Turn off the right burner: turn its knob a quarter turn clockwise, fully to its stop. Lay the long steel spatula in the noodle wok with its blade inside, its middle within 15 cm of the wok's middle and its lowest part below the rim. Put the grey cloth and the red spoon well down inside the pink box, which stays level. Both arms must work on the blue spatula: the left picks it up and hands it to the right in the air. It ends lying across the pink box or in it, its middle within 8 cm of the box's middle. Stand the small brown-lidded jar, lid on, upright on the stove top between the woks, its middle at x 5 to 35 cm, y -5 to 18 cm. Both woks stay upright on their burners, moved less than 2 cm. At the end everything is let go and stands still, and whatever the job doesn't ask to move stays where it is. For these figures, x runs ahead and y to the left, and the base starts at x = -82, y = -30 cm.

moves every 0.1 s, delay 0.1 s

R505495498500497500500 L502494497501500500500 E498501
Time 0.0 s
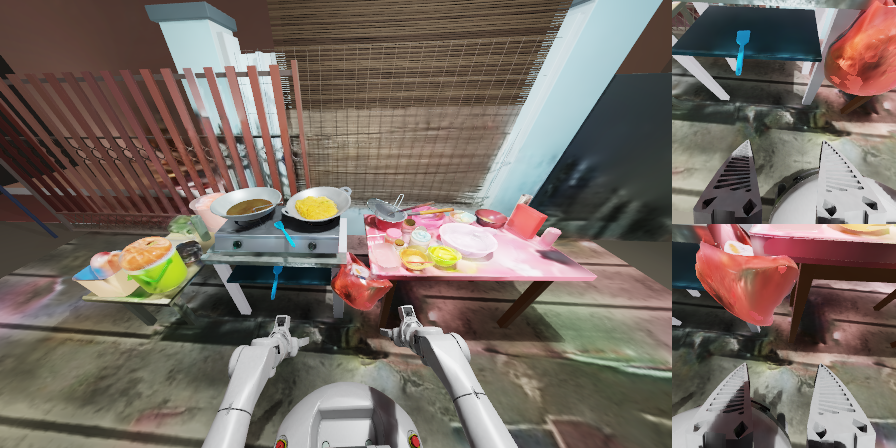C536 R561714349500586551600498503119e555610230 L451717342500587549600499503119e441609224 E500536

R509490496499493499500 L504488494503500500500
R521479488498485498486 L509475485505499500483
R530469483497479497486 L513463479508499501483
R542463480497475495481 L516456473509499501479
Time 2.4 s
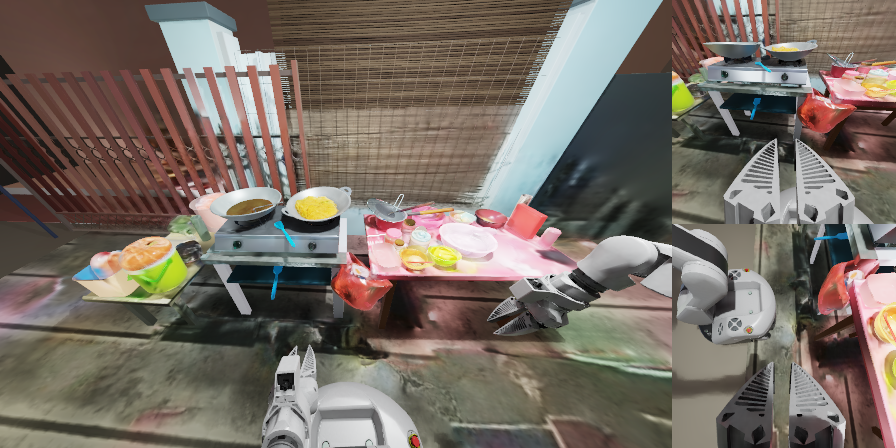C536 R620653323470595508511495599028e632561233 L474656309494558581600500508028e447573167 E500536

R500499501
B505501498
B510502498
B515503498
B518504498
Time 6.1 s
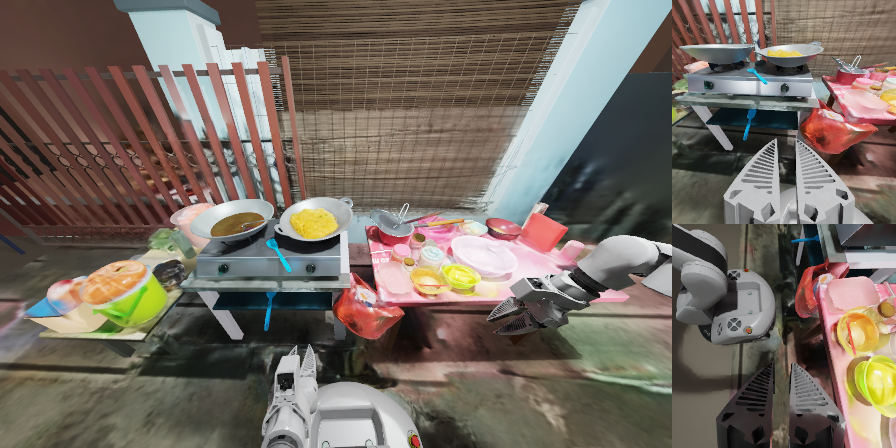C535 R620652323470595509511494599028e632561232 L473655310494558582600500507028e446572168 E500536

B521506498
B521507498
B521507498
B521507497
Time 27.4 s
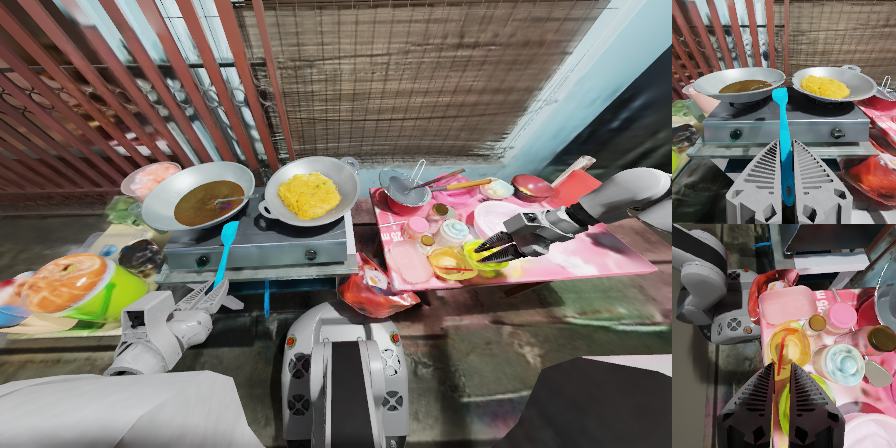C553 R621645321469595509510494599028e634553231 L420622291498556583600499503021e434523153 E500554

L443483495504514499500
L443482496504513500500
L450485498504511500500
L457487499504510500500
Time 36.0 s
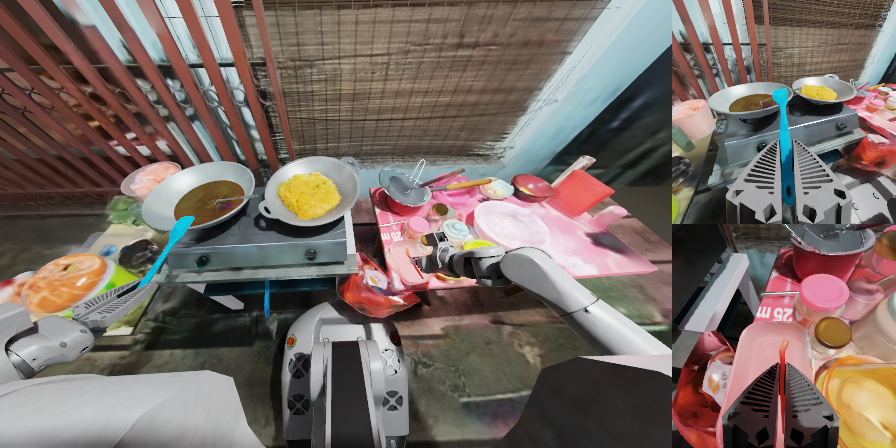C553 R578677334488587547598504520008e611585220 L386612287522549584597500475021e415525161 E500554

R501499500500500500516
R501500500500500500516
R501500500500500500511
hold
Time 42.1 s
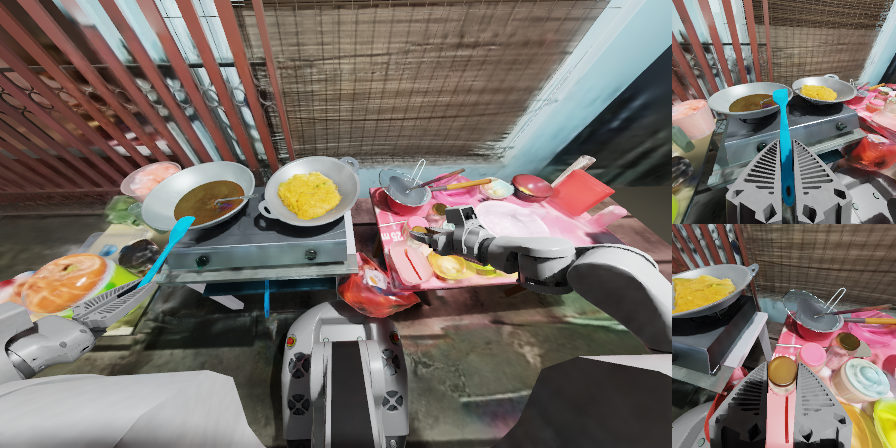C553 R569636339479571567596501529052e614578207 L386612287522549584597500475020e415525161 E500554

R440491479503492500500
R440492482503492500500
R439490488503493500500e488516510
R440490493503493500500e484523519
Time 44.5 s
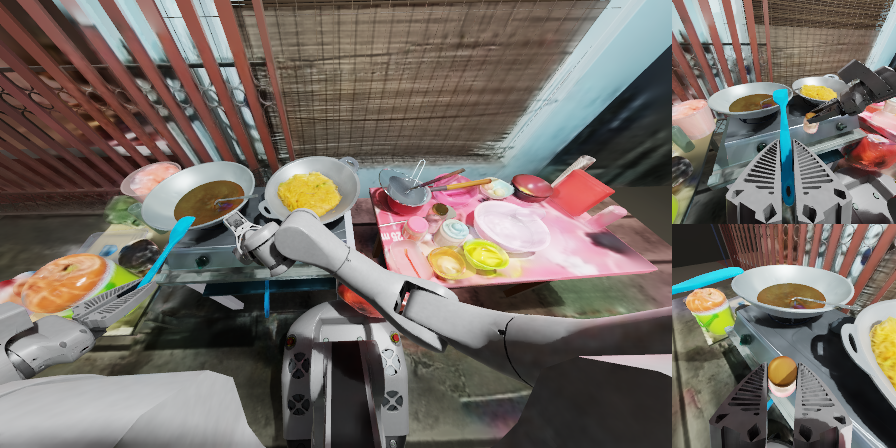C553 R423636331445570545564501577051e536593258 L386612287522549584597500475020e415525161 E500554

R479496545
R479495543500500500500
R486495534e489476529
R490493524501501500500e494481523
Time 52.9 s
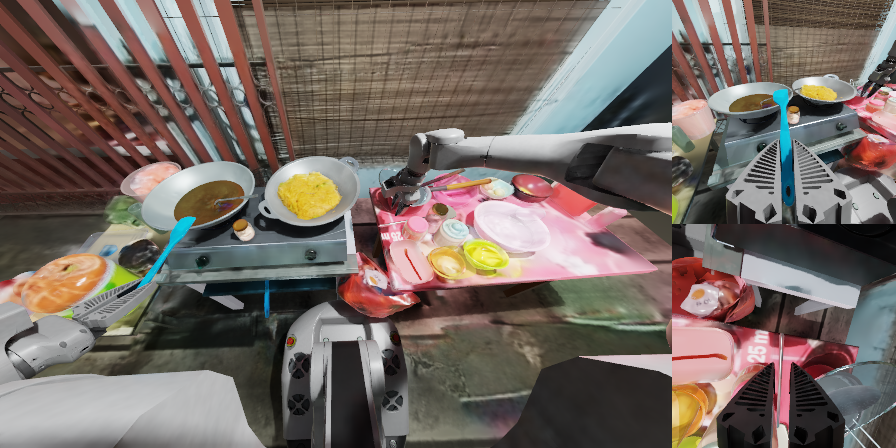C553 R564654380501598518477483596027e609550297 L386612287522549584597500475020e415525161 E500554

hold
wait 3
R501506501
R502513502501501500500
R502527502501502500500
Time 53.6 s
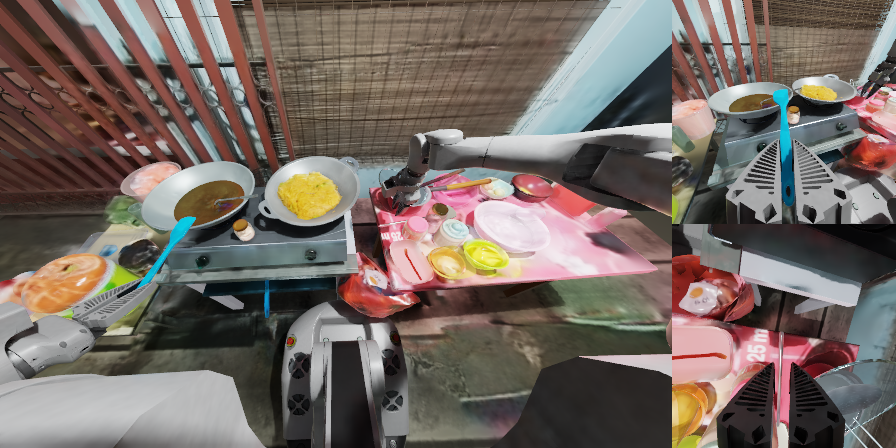C553 R565656380502598518478483596027e608551297 L386612287522549584597500475020e415525161 E500554

R504536501
R502537500499501500500
R499535500
R497531501
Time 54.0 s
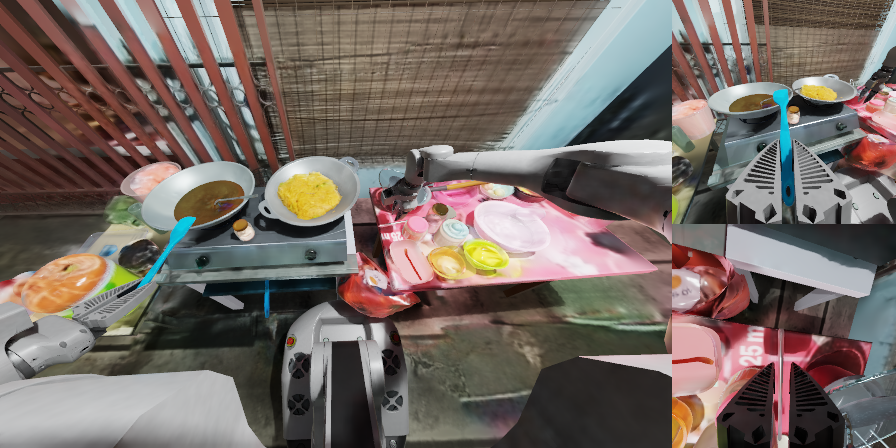C553 R567668382503598519480482596027e604557297 L386612287522549584597500475020e415525161 E500554

R497529501
R496523501
R495518499
R495510498
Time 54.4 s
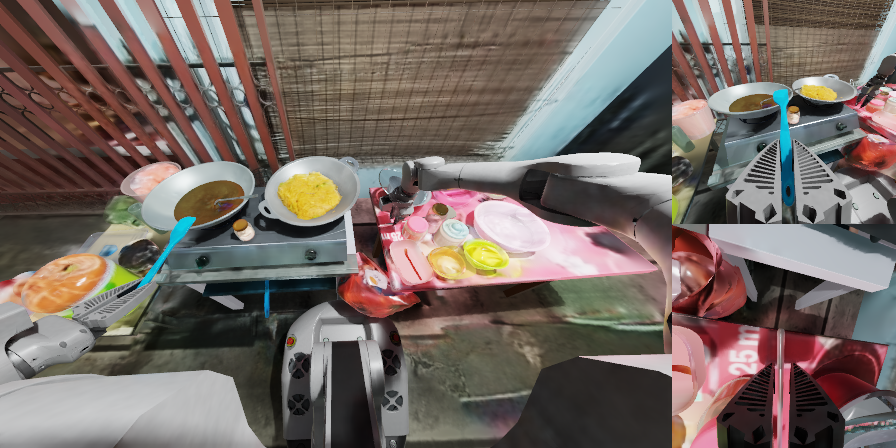C553 R568678384503598518480483596027e600561298 L386612287522549584597500475020e415525161 E500554

R496504498
R497501499
R497501499
R496501499
R496501499
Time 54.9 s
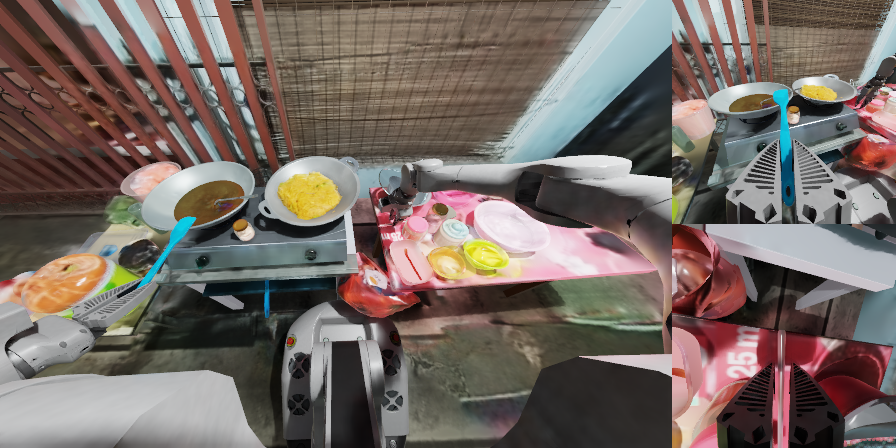C553 R567679384503598518480483596027e599562298 L386612287522549584597500475020e415525161 E500554

R498501499
hold
hold
R500501500
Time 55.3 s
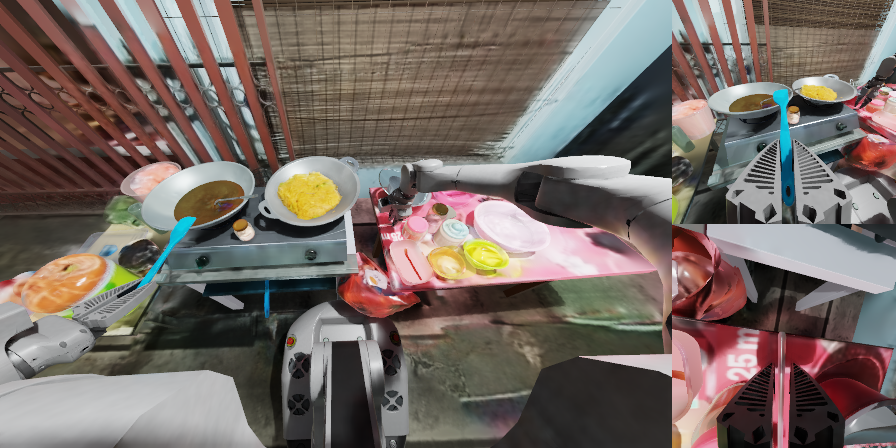C553 R567680383503598518480483596027e598562298 L386612287522549584597500475020e415525161 E500554

R500502500
R499502500
R499502500
R500502500
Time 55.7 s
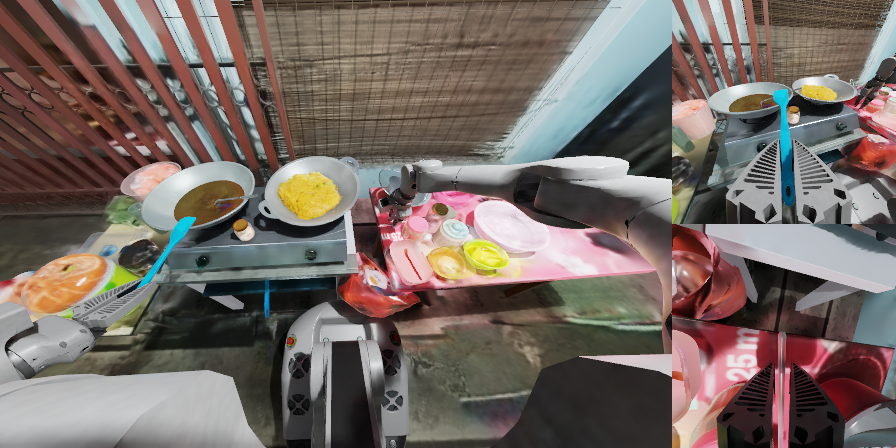C553 R567680383503598518480483596027e598563298 L386612287522549584597500475020e415525161 E500554

R500502499
R499502499
R499503500
R500500500
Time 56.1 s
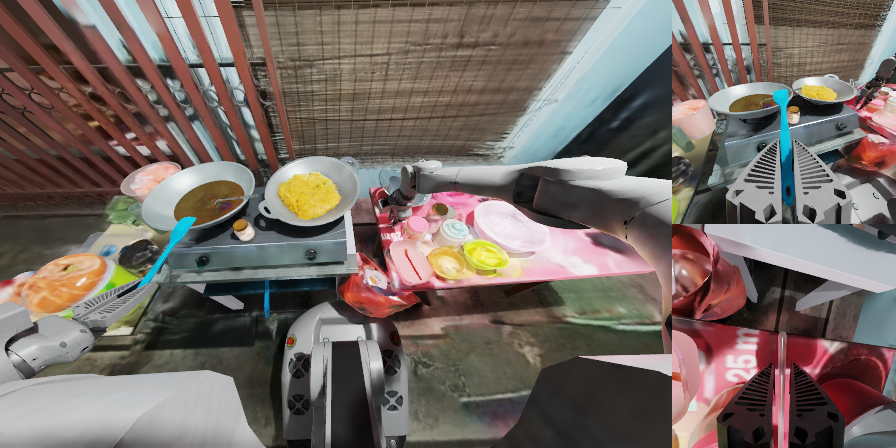C553 R567679386503598518481483597027e598561300 L386610291522549584597500475020e414523165 E500554

hold
hold
hold
R501501501500500500484
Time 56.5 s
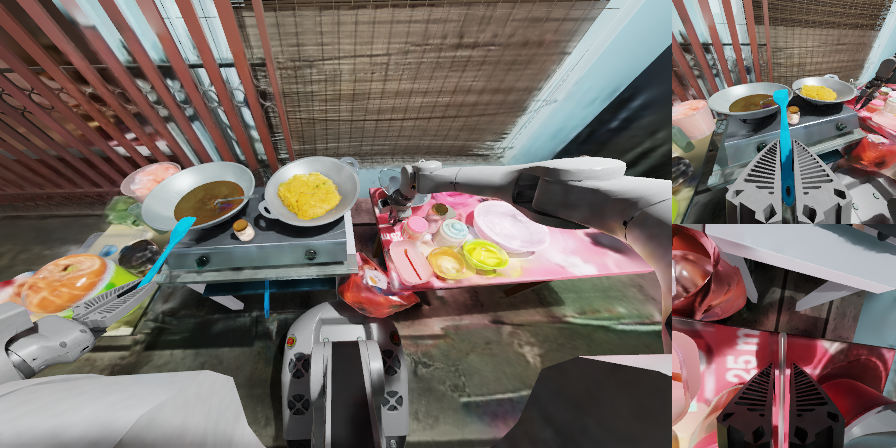C553 R567679387502598518480483597027e598561301 L386610291522549584597500475020e414523165 E500554

R501502501500500500484
R500502500500500500482
R499502500500500500487
R499502500500500500488
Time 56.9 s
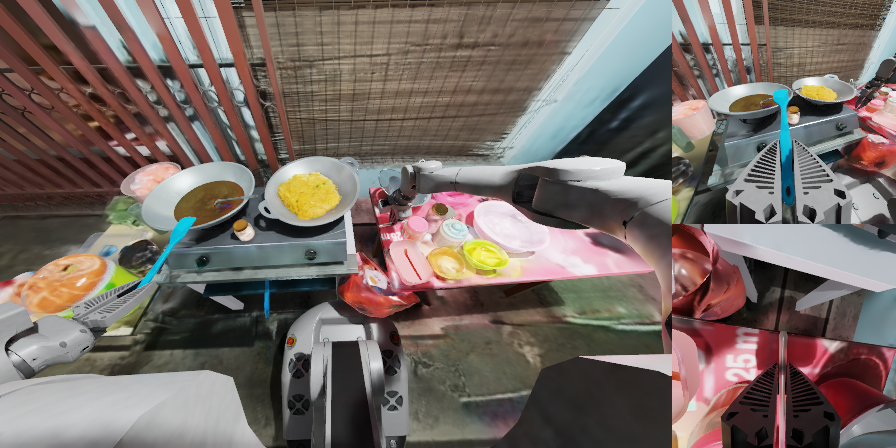C553 R567679387503598518481483597012e598561301 L386610291522549584597500475020e414523165 E500554

R499502499500500500488
R499502499
R500502499
R500502499
R500502499
R500502499
R500502499
R500502499
R500502499
R500502499
R500502499
R500494498
R500486498
R502472501
R503462503
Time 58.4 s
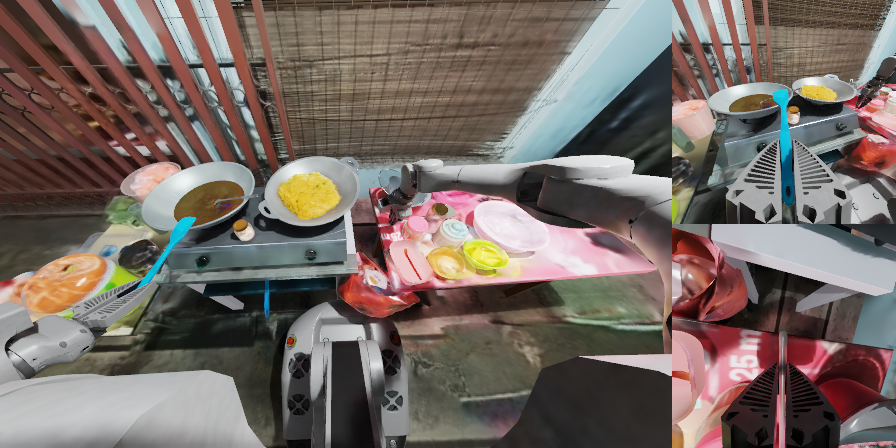C553 R566676386502598518480483597012e600559301 L386610291522549584597500475020e414523165 E500554

R503457504
R503457504
R503452504
R502446504501501498490
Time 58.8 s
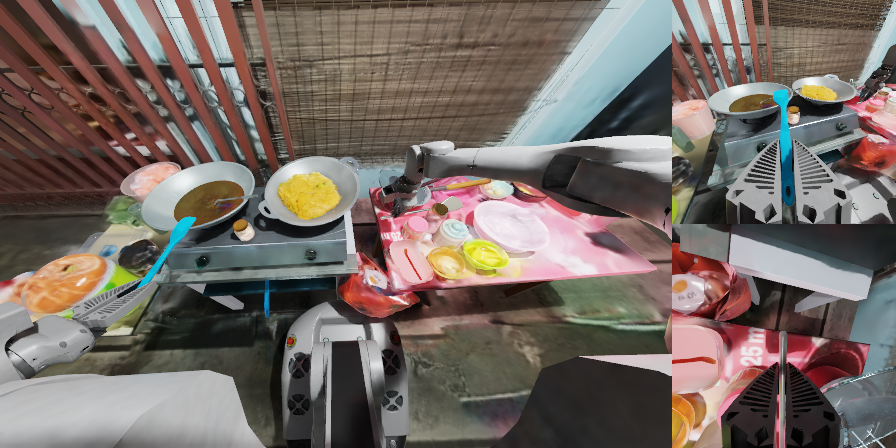C553 R567661385502598517480484597012e605552301 L386610291522549584597500475020e414523165 E500554

R502436505502501497490
R501430506502501496490
R493430502502496496490
R482432499503491496490
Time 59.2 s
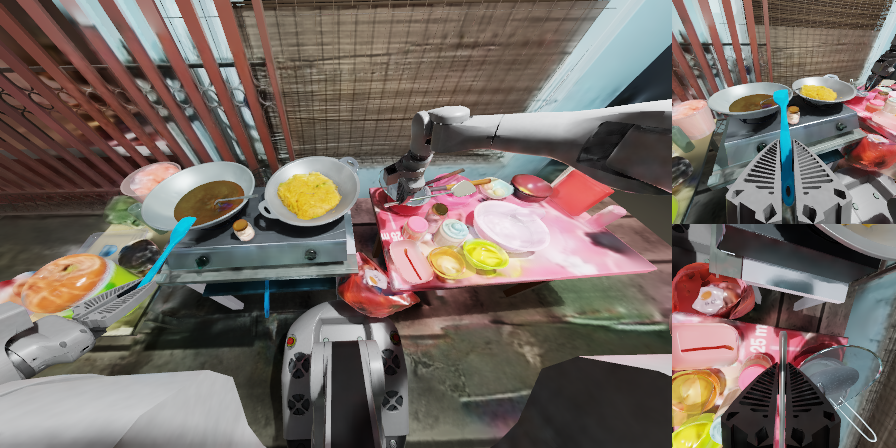C553 R566637384506598517479484596012e609541303 L386610291522549584597500475020e414523165 E500554

R471438494503485496490
R464443491503481497490e500459507
R455455488504479498490e499462507
R448459491505479500490
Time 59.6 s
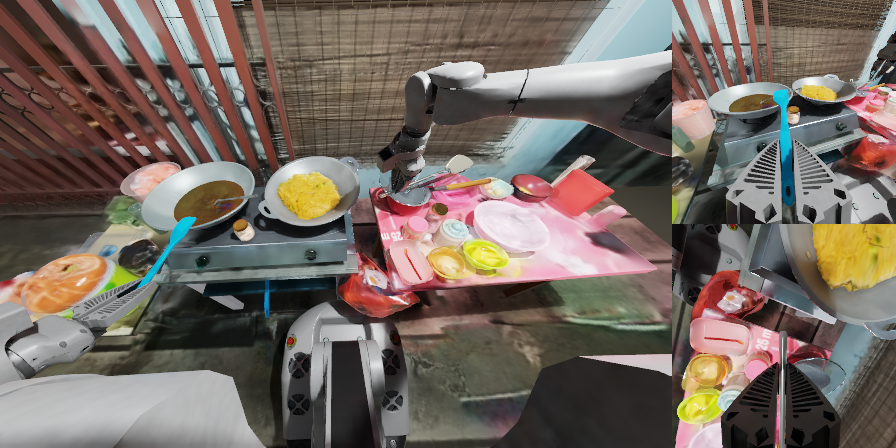C553 R554616379506598521458484589012e610529305 L386610291522549584597500475020e414523165 E500554

R442475485504479502490
R439485480503479504490
R435492479503479505490e489485509
R434497479503479505490e485484511
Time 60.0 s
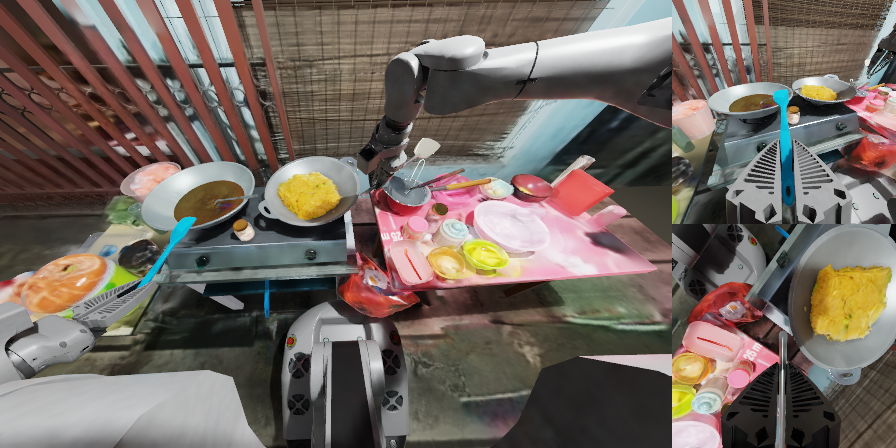C553 R530608371496597526434478572012e607522308 L386610291522549584597500475020e414523165 E500554

R434495481504479505490
R433498478503479505490
R433501477502479505490
R433501478503479505490
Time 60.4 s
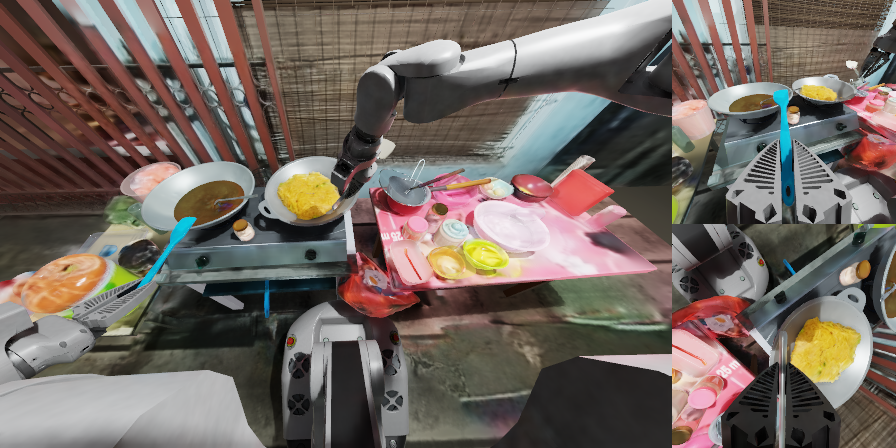C553 R504607361481595525418470550012e600520312 L386610291522549584597500475020e414523165 E500554

R442500481503482505490
R450500484502485504490e479499510
R465499490502490503490e484497507
R479499494501494502490
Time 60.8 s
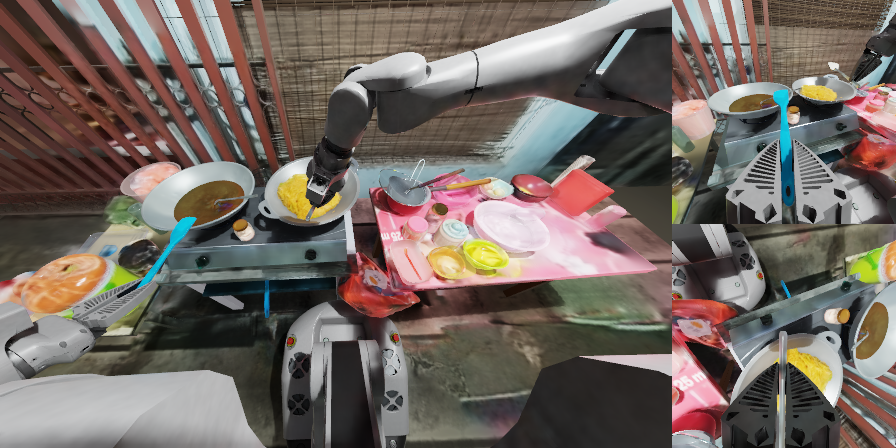C553 R483608353469593522411464529012e592521316 L386610291522549584597500475020e414523165 E500554

R490499498501497501490
R496499500
R499499501
R499499502
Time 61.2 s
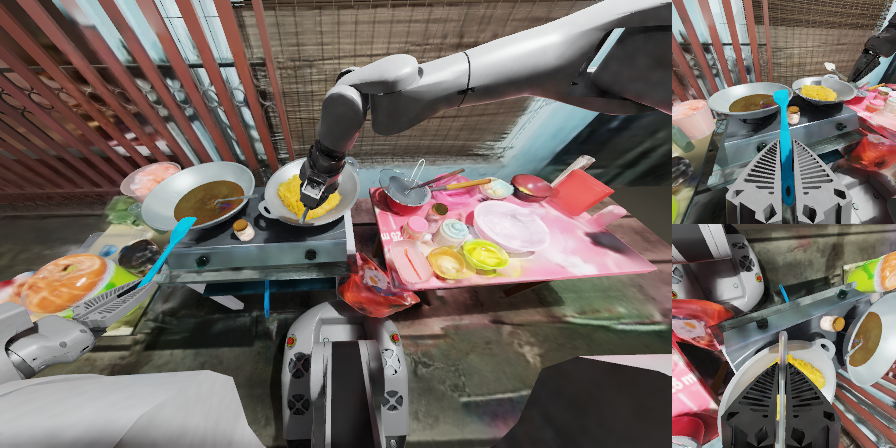C553 R479608351467592521411463525012e590521317 L386610291522549584597500475020e414523165 E500554

R499499503
R499499503
hold
hold
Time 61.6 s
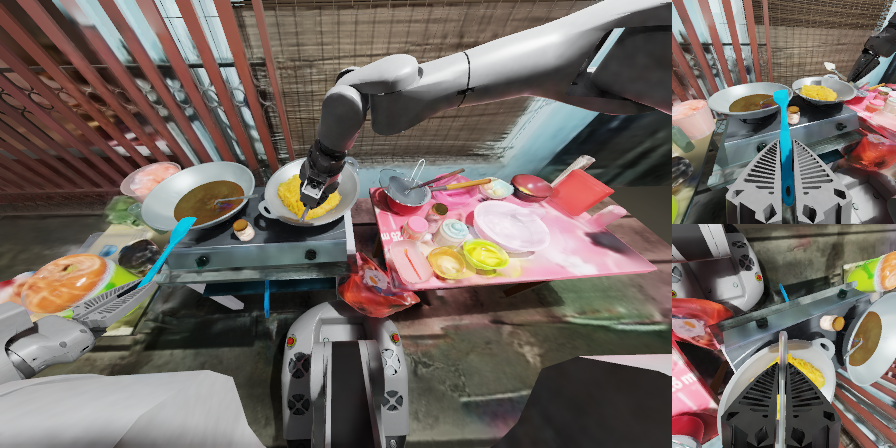C553 R479608351467592522411462525012e590521317 L386610291522549584597500475020e414523165 E500554

hold
R500507500498499500490
R500515500496498501490
R500528499493498502490
R501537499492497502490
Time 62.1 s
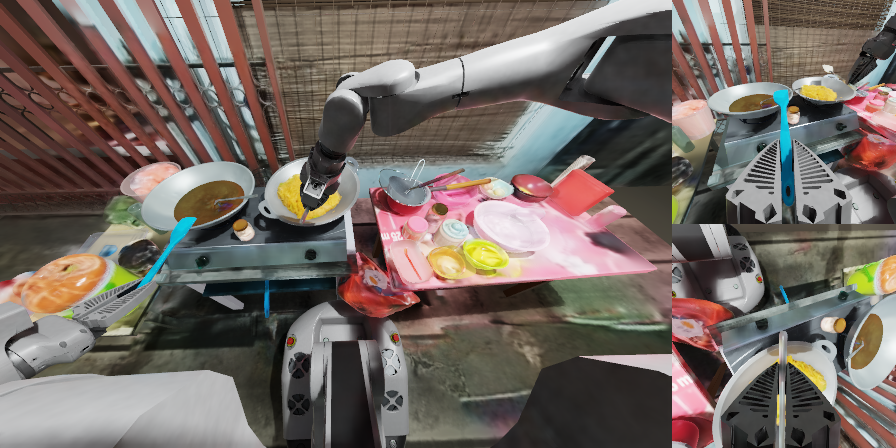C553 R478612352466592518411462524012e590523317 L386610291522549584597500475020e414523165 E500554

R502534498493498501490
R501527498496499501490
R500519499
R500515499
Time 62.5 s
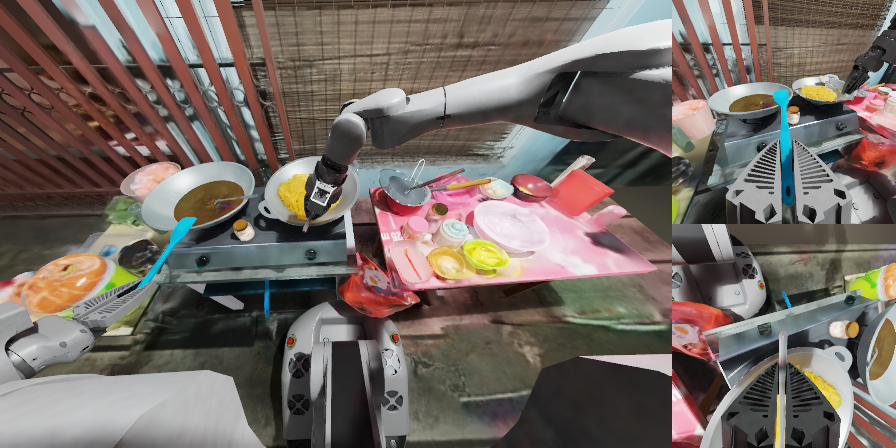C553 R479624352464593510411462525012e589530316 L386610291522549584597500475020e414523165 E500554

R500508499499500500515
R501504499499500499515
R500501499500500499513
R501501498
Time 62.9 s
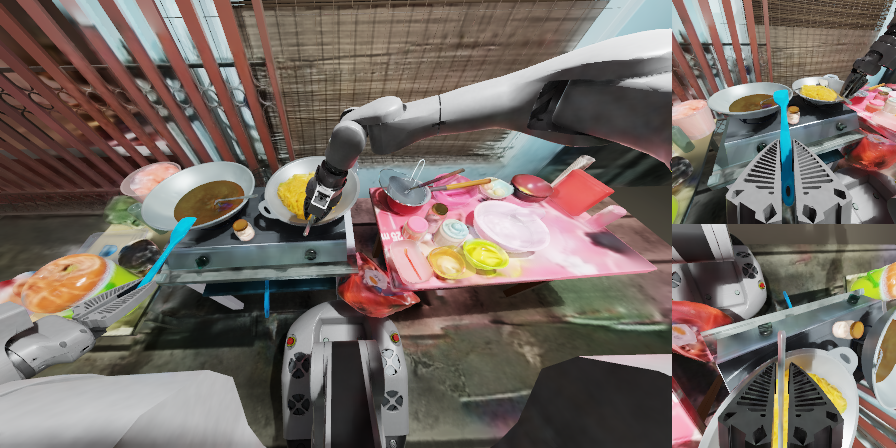C553 R478626352464593510411463525024e589531316 L386610291522549584597500475020e414523165 E500554

R502501499
R502501501
R502500501
hold
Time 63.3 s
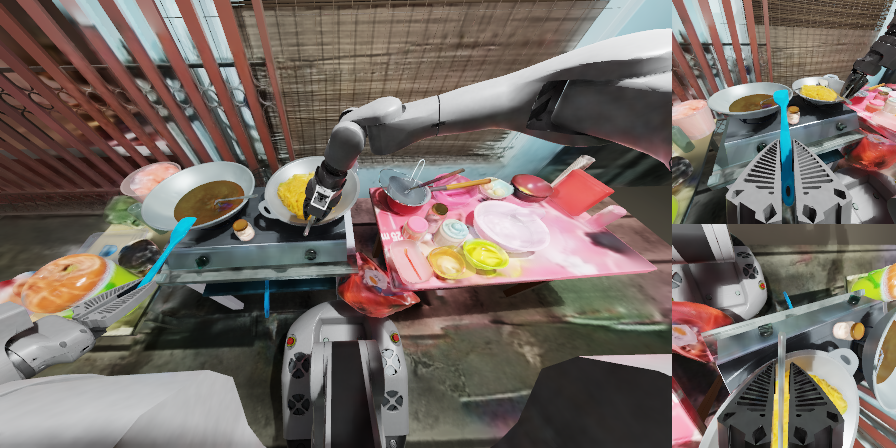C553 R478626352464593510410463525025e589531316 L386610291522549584597500475020e414523165 E500554

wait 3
R503494499 L507499504500501501500
R505487498 L514499509500503502500
R510473498499501501500 L531498518500506503500
R513461500 L544497526501509504500
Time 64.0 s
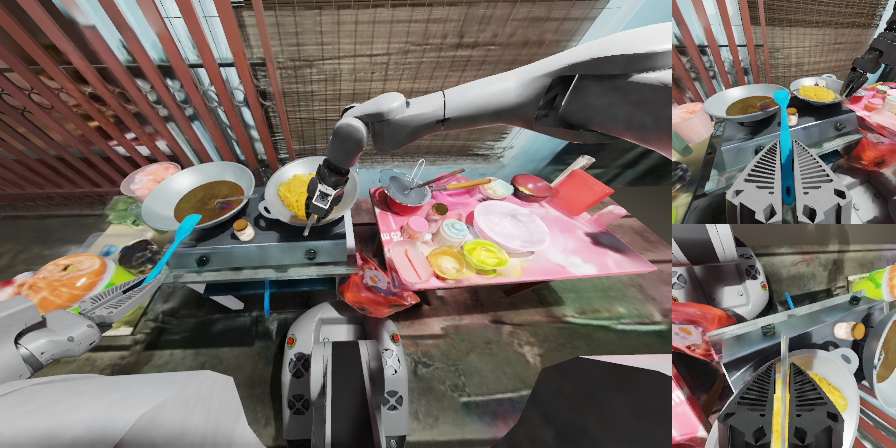C553 R481623351465593509410464525025e591529316 L390610294524549584596502472020e414523165 E500554

R519456507496506504500 L554495532502511505500
R523456511491511507500 L557495535502511505500
R529457519488516509505 L560494537501512505500
R532457524486518510505 L560494537501512506500
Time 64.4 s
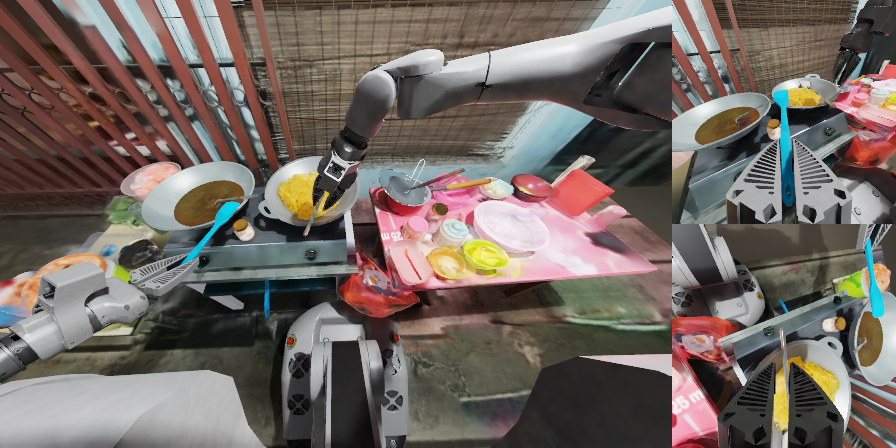C553 R489607353460592504416462539025e599524312 L411608308532550581590509458020e409524169 E500554

R533458525485519510505 L561493537502512506500e477518523
R533459525485520511500 L561493537502513506500e475522529
R529464522487517509500 L559492539502512506500
R525469519490514508500 L560492539502512506500
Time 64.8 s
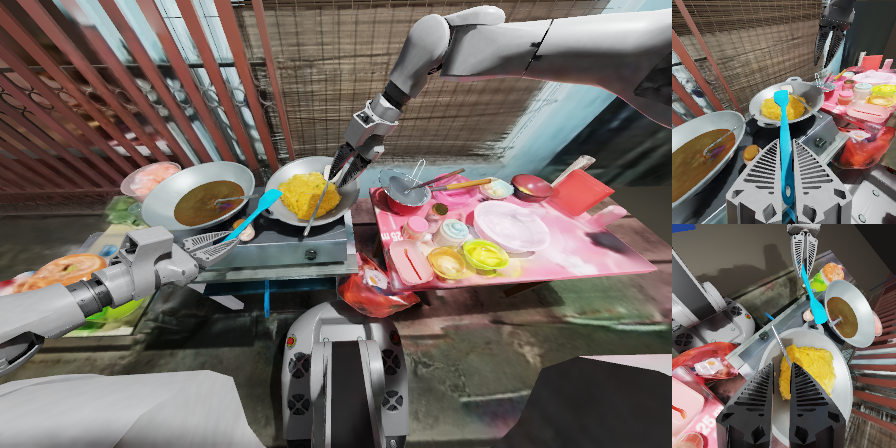C553 R502591362448586496436464568030e608523307 L434606323541552575581517444020e398530180 E500554

R515477513494509506500 L561492538503513506500
R510485510496506503500 L561492538503513506500
R504492505498503502500 L560491538502513507500
R501495503e502490499 L559490538503513507500
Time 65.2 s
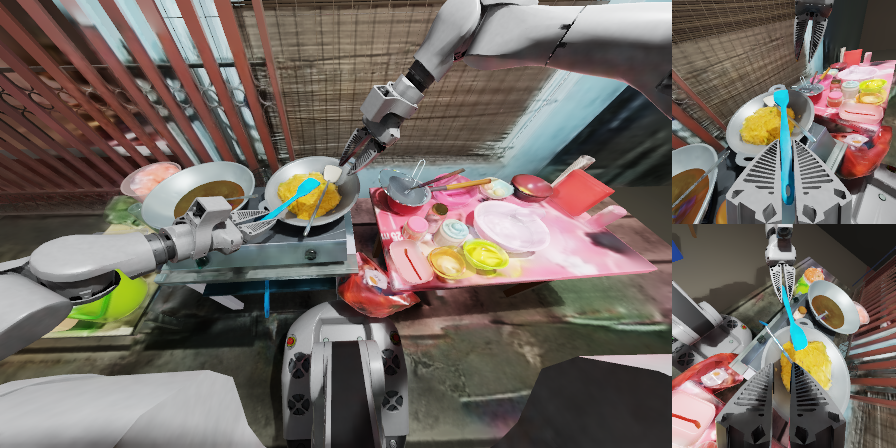C553 R508584366443582495447468578030e610522305 L458604339549554569569524432020e386534203 E500554

R499497502e501489499 L549491534503511507500e489493577
R497493504 L540491530503509506500e497487568
R497495502 L525489526504506505500
R498498500 L514490519503504503500
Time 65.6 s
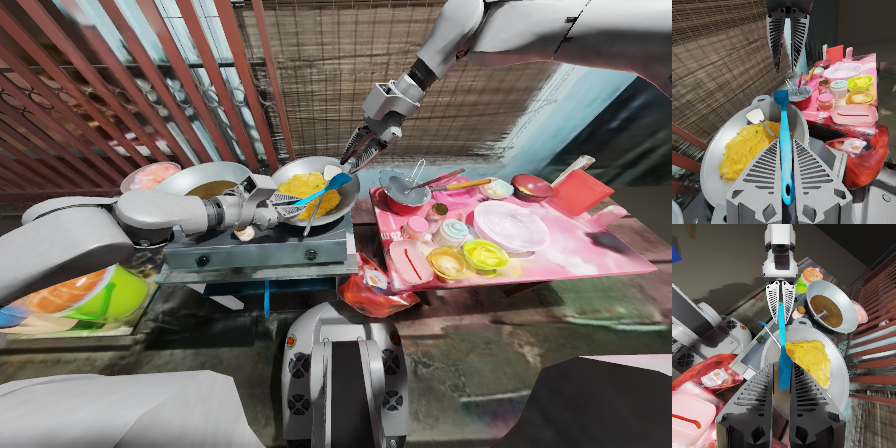C553 R508584367442582495447468579030e611520305 L477603350554556562557530424020e380532231 E500554

R498499500 L508494509e501497513
R498499501e500494500 L502496505e500504503
R499499500e500494500 L500495503
R500497502
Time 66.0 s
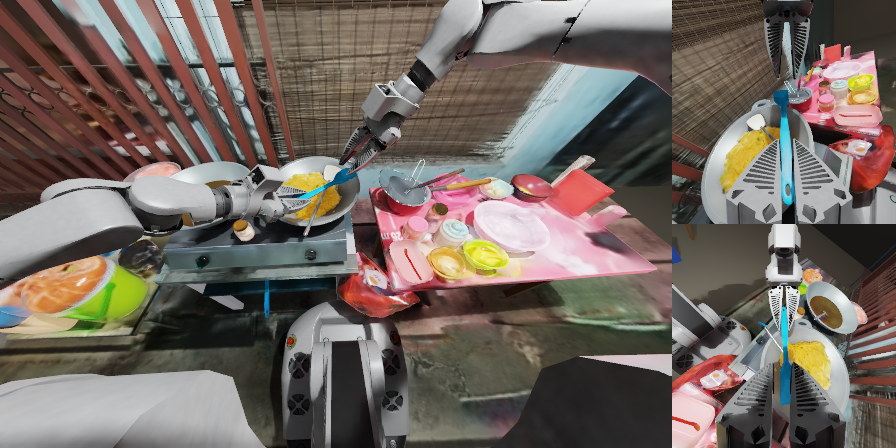C553 R508584366442581495447468579030e611519305 L480601354555556562555532423020e380529238 E500554

hold
hold
hold
hold
hold
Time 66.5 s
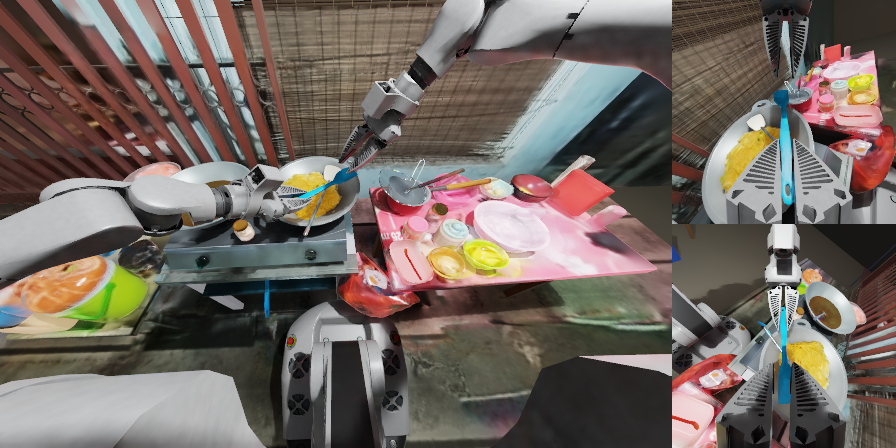C553 R508583367442581495447467578030e611519305 L480601354555556562555532423020e380529237 E500554

hold
hold
R496506500
R491511500500499499500
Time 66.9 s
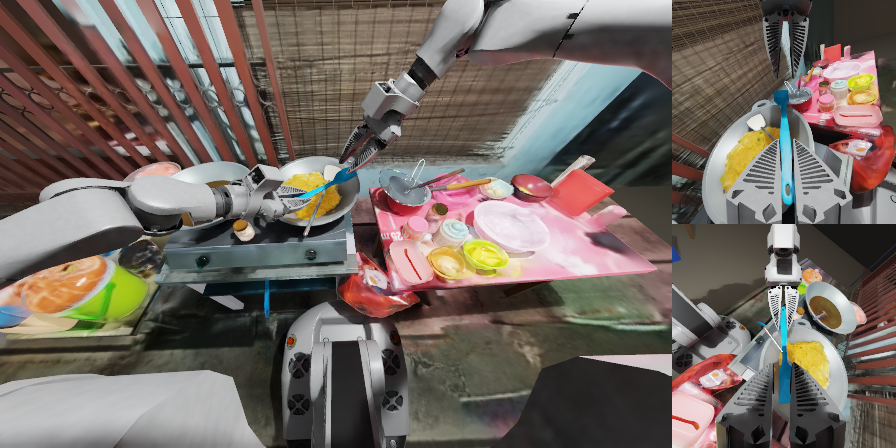C553 R507583367442581495447467578030e610519305 L480601354555556562555532423020e380529237 E500554

R484521499
R479529500500498498500
R481530499
R484527498
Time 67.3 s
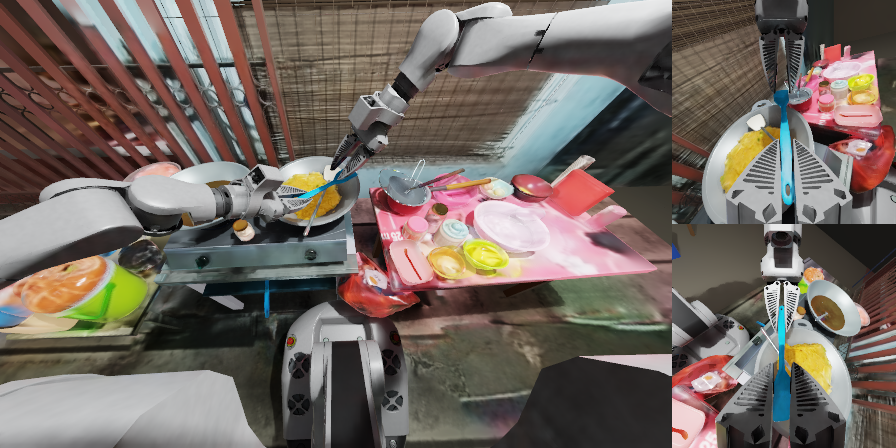C553 R500590367442582494446467577030e606521308 L480601354555556562555532423020e380529237 E500554

R488525498
R489523498
R492519499
R494516499
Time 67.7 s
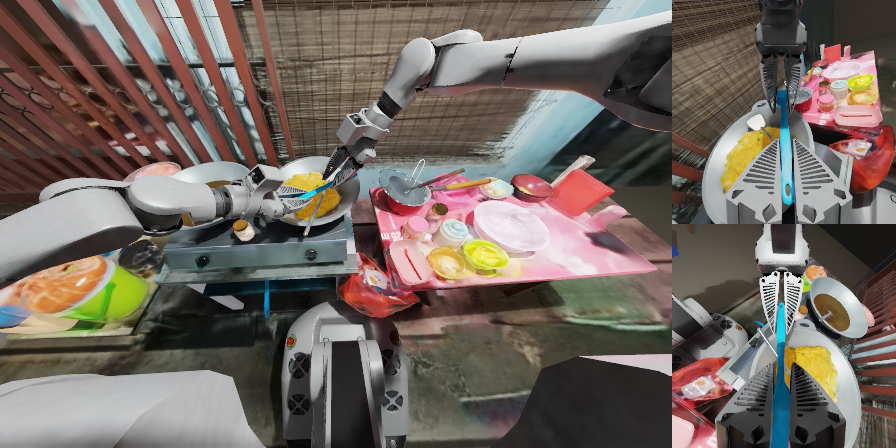C553 R494598366443582494445467577030e603524310 L480601354555556562555532423020e380529237 E500554

R498510500500500498495
R501506500500500498495
R503504501500500499490
R504503501500500499490
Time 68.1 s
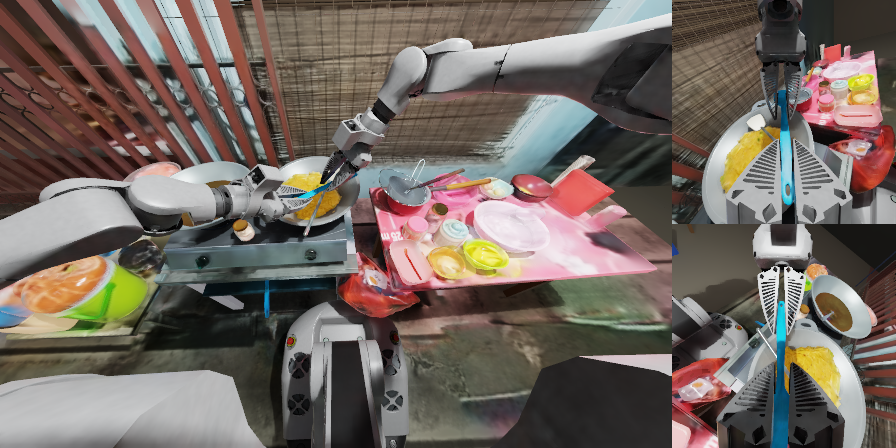C553 R492601366443582494445468577024e601525311 L480601354555556562555532423020e380529237 E500554

R503503500500500499490
R502503501500500499491
R502502501500500500492
R502502501500500500493
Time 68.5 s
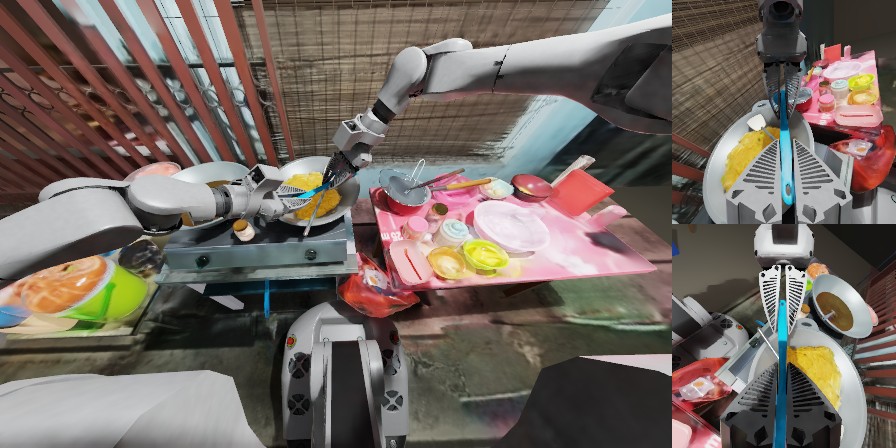C553 R493601365444582493444468577015e601525311 L479600354555556562555532423020e380529237 E500554

R502501501500500500495
R501500502500500500505
R501500502
R501500501
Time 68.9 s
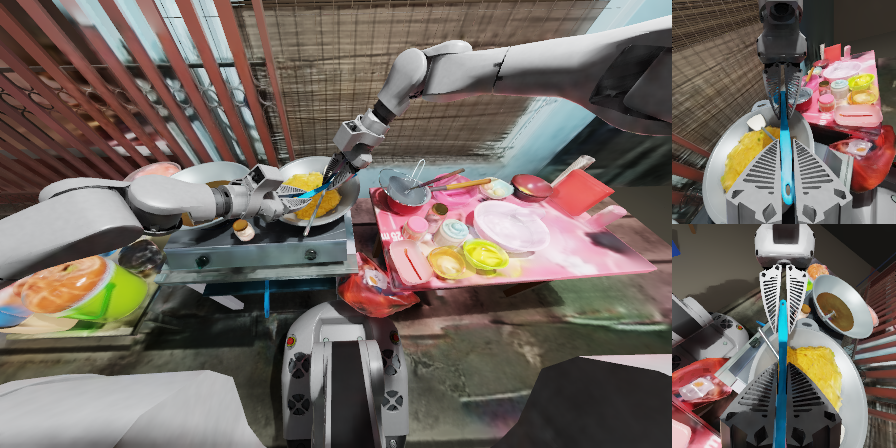C553 R493602365443582493444468577015e601525311 L480601354555556562555532423020e380529237 E500554

R501500501
R501500502
R501500502
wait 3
L500500500500500500524
L500500500500500500524
L500500500500500500514
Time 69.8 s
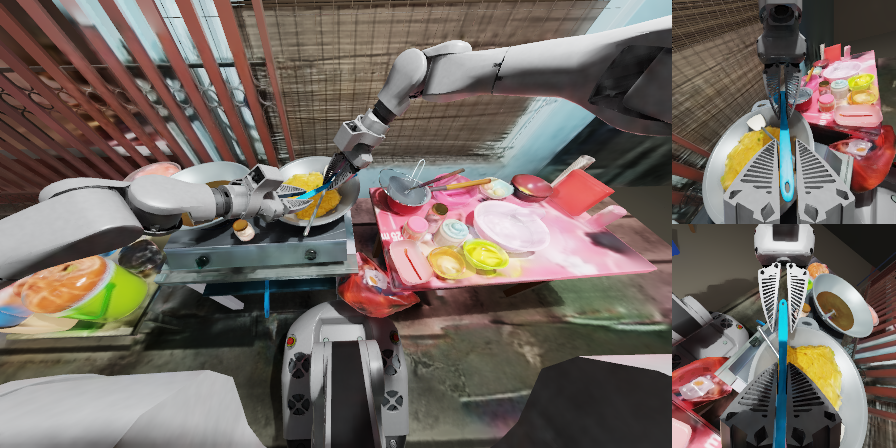C553 R493602366444582493444468577015e601525311 L480601354555556562555532423035e380529237 E500554

hold
hold
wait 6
L495496496
L491491491
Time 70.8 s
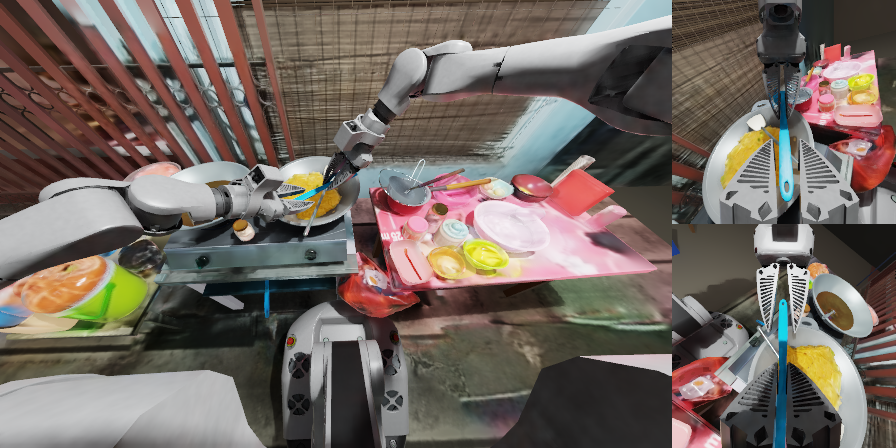C553 R493602366444582493444468577015e601525311 L479600354555556562554533423043e380530236 E500554

L481486484499498500500
L473481479498498500500e502525455
L469491500493494498500e501513485
L468497527489490497500
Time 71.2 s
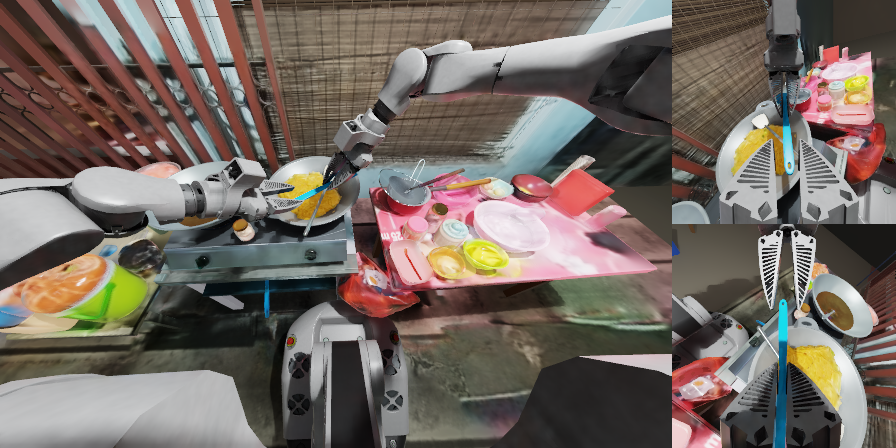C553 R493602366444582493444468577015e601525311 L472593348554557562556530423043e380535226 E500554

R504501501500502500500 L471498540491491499500
R508502502499504500500 L477499541494493500500e500483537
R510502504499504500500 L481501539495493500500e502483536
R510502505500504500500 L480494542496492500500
